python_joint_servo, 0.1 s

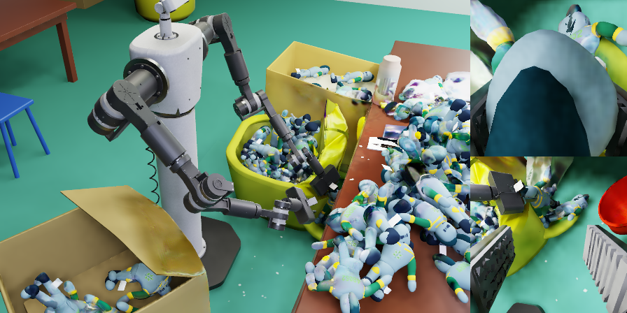R joints -41 80 9 -45 122 29 -39, 599 -19 490, 24 77 -59, 60 -59 -53, 46. L joints -109 -89 132 -37 25 31 -24, 661 361 276, 56 8 -83, -49 -77 -41, 45. Camera 824 -1538 1767, -28 78 -56, 94 34 0
right.servo_j([-0.715, 1.404, 0.153, -0.792, 2.125, 0.512, -0.686])
right.gripper.move(0.046)
left.servo_j([-1.908, -1.556, 2.304, -0.651, 0.434, 0.549, -0.421])
left.gripper.move(0.045)

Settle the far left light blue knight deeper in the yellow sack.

right.gripper.move(0.044)
left.servo_j([-1.881, -1.550, 2.317, -0.710, 0.437, 0.570, -0.404])
left.gripper.move(0.000)
